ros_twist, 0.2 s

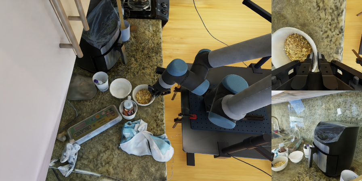R 373 11 68, 24 0 -97, -97 0 -24, 9. Camera 452 443 949, 3 -45 -89, -100 -7 0

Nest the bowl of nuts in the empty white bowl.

twist: {linear: {x: 0.002, y: -0.015, z: 0.137}, angular: {x: 0.00, y: 0.00, z: 0.00}}
gripper: {position: 0.000}
